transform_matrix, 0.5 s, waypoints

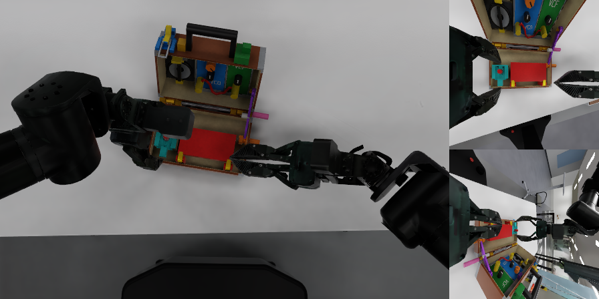R 416 -34 93, 13 90 -41, 99 -15 0, 0. L 457 116 36, -3 -26 -96, -99 14 0, 72. Camera 303 -1 843, 17 -1 -98, 2 -100 2
right matrix: 0.057 0.989 0.134 0.416 0.408 -0.146 0.901 -0.034 0.911 0.003 -0.412 0.093; gripper: 0.000
left matrix: -0.136 -0.990 -0.033 0.457 -0.955 0.140 -0.262 0.116 0.264 -0.004 -0.965 0.036; gripper: 0.072

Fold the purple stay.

right matrix: 0.151 0.961 0.230 0.422 0.428 -0.273 0.861 -0.037 0.891 -0.032 -0.453 0.092; gripper: 0.015
left matrix: -0.133 -0.991 -0.034 0.458 -0.955 0.137 -0.263 0.123 0.265 -0.003 -0.964 0.065; gripper: 0.076
